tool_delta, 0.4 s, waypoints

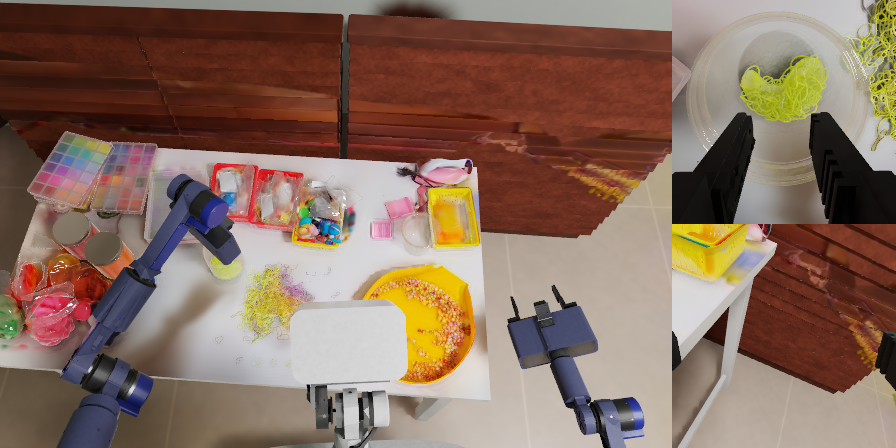R 422 1117 373, -4 38 92, 93 -31 17, 82. L -268 1102 483, 2 100 3, 73 1 -68, 23. Camera 1216, 0 90 44, 100 0 0

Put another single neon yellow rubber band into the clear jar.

R500500500500500500500 L465535456499499500501
